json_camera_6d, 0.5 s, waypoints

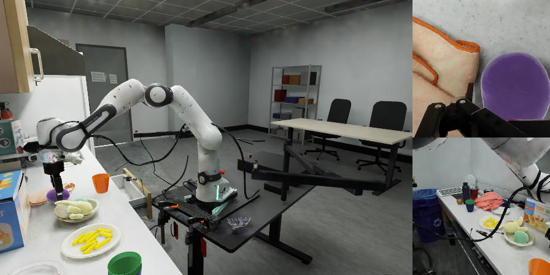R -655 261 1049, 0 98 22, 63 17 -75, 88. Camera 707, 0 -98 -22
{"arm": {"position": [-0.655, 0.261, 1.049], "rotation": [0.773, -0.136, 0.619, 0.634, 0.170, -0.754], "gripper": 0.088}}

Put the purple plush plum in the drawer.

{"arm": {"position": [-0.652, 0.264, 1.052], "rotation": [0.757, -0.144, 0.637, 0.653, 0.163, -0.740], "gripper": 0.088}}
